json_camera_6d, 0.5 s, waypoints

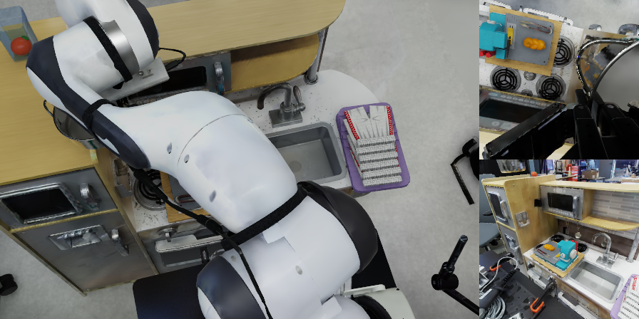R -224 -114 1067, -1 43 90, -90 39 -20, 6. Camera 1462, 0 -42 -91
{"arm": {"position": [-0.224, -0.114, 1.067], "rotation": [0.440, 0.813, -0.382, -0.898, 0.394, -0.196], "gripper": 0.006}}

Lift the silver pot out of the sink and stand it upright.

{"arm": {"position": [-0.347, -0.117, 1.081], "rotation": [0.430, 0.816, -0.387, -0.903, 0.389, -0.183], "gripper": 0.000}}
